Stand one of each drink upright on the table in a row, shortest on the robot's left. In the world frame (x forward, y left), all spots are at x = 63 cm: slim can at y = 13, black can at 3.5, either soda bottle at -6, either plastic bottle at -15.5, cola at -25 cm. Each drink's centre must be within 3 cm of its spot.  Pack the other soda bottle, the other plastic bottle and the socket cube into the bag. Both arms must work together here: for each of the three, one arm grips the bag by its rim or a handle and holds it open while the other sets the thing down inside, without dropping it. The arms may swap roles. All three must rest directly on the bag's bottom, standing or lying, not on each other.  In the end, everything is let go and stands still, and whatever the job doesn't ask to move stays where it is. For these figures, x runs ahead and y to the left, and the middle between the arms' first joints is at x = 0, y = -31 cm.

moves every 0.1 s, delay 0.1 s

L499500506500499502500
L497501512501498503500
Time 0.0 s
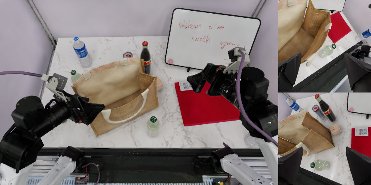C561 R546648350460533586587545523085 L458649329565525572574457449085

L492502528501496507500
L488501539503495511500
L483499554504497514500
L481495562507501517500
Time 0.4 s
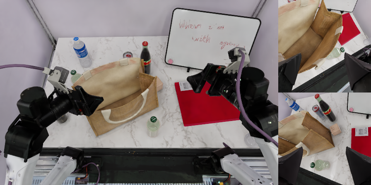C561 R546648350460533586587545523085 L454653338556533576581460457085

L473491570510503517500
L470489573513506518500
L467487573516509517500
L465485572518511517500
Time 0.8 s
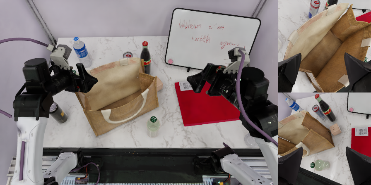C561 R546648350460533586587545523085 L444658362546545576588472463085

L466483566519511515500
L469480561520512514500
L475480550519511511500
L479480542517511510500
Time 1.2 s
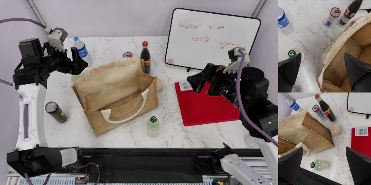C561 R546648350460533586587545523085 L432661383544547576589485458085

L486479530515509508500
L491478522514508506500
L497478512512507504500
L500479506511506503500
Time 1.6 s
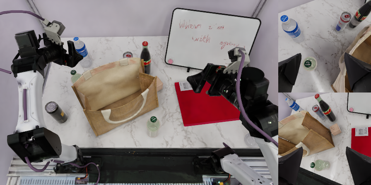C561 R546648350460533586587545523085 L426662393545545577588493453085

L501479503509505502500
L502480502509504501500
L502480502508504501500
L502481501508504501500
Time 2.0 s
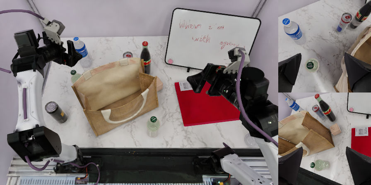C561 R546648350460533586587545523085 L426661393546544577587495451085

L502483501507503501500
L501488500505502500500
L501493499
L500496498
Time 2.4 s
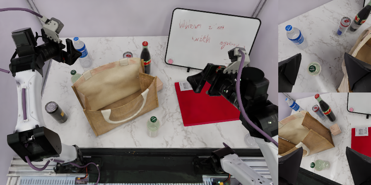C561 R546648350460533586587545523085 L426658394548540578586498449085

L500497498
L501498498
L500498498
L500498498
hold
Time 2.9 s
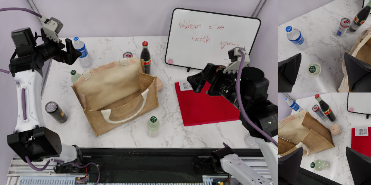C561 R546648350460533586587545523085 L426657394548539578585498448085

hold
hold
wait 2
L498505506499498500495
L496508512500497500495
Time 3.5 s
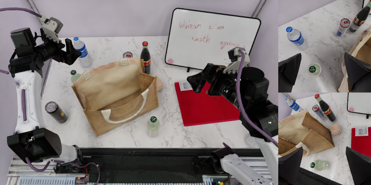C561 R546648350460533586587545523085 L426656394548538579585499448084

L491517526501493499484
L486527540501489499487
L479545558501484497477
L474558572501479496485
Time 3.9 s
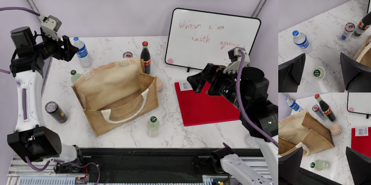C561 R546648350460533586587545523085 L424657399544535583588502452066

L473560575504477495490
L474553573508476496500
L476540563511478497500
L478529554512480498500
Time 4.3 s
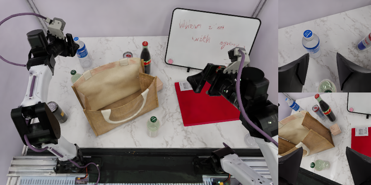C561 R546648350460533586587545523085 L417675418530533589595498469054

L483520541510484498500
L487516530508487499500
L493514518505491499500
L497513511502494499500
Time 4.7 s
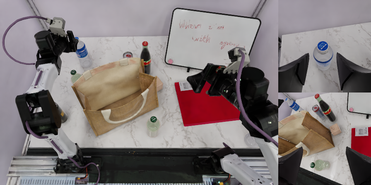C561 R546648350460533586587545523085 L413679430517524595598500482054

L500515506500496499500
L501518504498497498500
L502520504497497498500
L502521503497498498500
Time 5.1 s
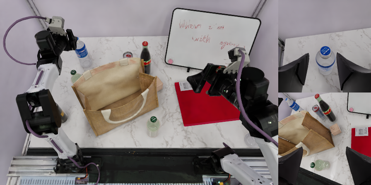C561 R546648350460533586587545523085 L412678431515520597599501484054

L502521502496498499500
L500515501497499499500
L499504501
L499498500
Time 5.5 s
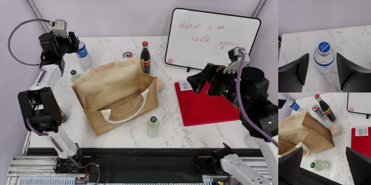C561 R546648350460533586587545523085 L413684432514524596599499486054

L500497500
L500497500
L500497500
L500497500
L500497500
L500497500
L499497500
L499497500
L499497500
L501499504
L503500508
L504505514
L505510520
L506514522
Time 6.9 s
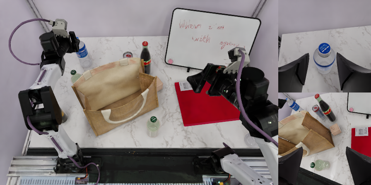C561 R546648350460533586587545523085 L413685433514524596599499486054

L505515521
L503510517
L502504515503499501500
L501498511504499501494
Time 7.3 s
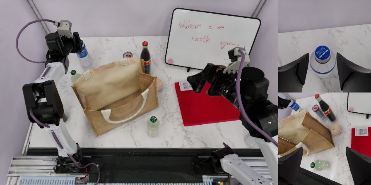C561 R546648350460533586587545523085 L414692438514526596599499486054

L501494509504500500494
L501493507503500500495
L501494505
L500496505
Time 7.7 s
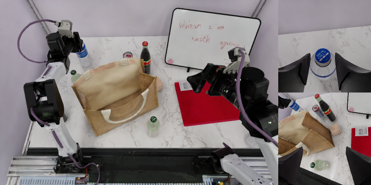C561 R546648350460533586587545523085 L414691439514524596599500486048

L501497504
L501497504501500500460
L501498502501500500460
L501499501501500500464
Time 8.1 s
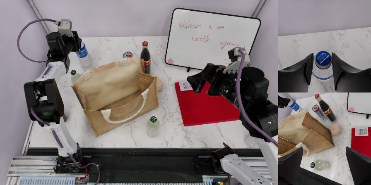C561 R546648350460533586587545523085 L414691440513523596599500486032

L500499501500500500472
L500500501500500500472
L500499501500500500472
L500495500
L500491500
L500483500
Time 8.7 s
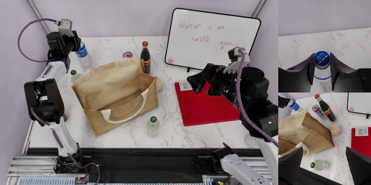C561 R546648350460533586587545523085 L414691441513523596599499486028

L500475499
L500472499
L500469499503500501490
L500469500505500501490
